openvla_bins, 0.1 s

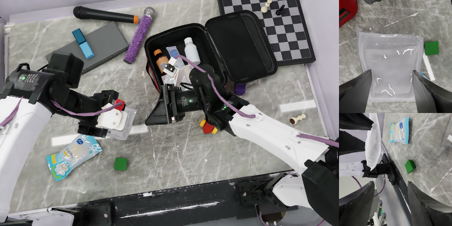R -47 14 618, -93 11 35, 34 -9 94, 54. L -160 20 601, 61 31 73, -23 95 -22, 62. Camera 767, -1 -20 -98

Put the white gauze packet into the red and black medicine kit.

126 132 128 120 126 136 146 128 128 128 128 127 128 174
